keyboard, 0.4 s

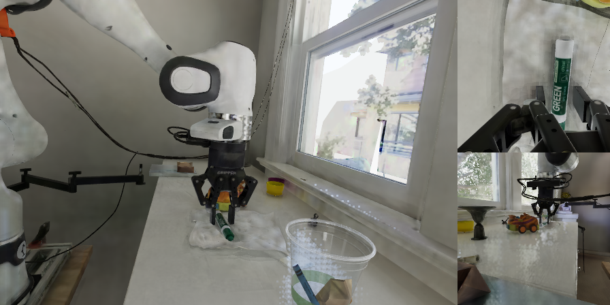R 3 207 501, 0 100 0, 96 0 27, 36. Camera 232, 1 13 99, 100 -8 0

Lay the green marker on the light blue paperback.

> r1 x1
